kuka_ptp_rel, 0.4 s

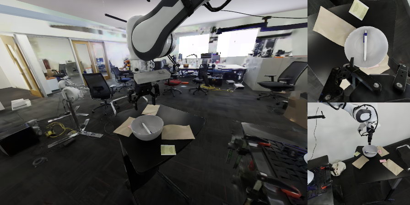R joints 19 29 -17 -99 9 127 35, 665 53 162, -1 -1 -100, 59 81 -1, 87. Camera 415 450 401, 42 -81 -42, -90 -44 -5

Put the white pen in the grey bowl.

END
